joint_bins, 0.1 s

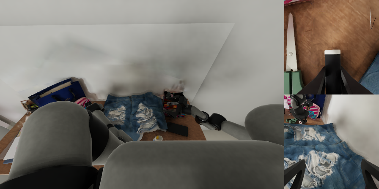R joints 8 67 -25 -120 17 -25 -25, 430 -83 208, 43 89 -18, 88 -36 31, 81. L joints 4 -15 40 -99 -12 61 1, 463 403 16, 34 31 -88, 67 -74 0, 20. Torso joints 709. Base. Camera 62 60 679, 69 0 -72, 0 -100 -1

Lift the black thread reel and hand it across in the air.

128 128 128 128 128 128 128 231 128 128 128 128 128 128 128 0 128 128 128 128
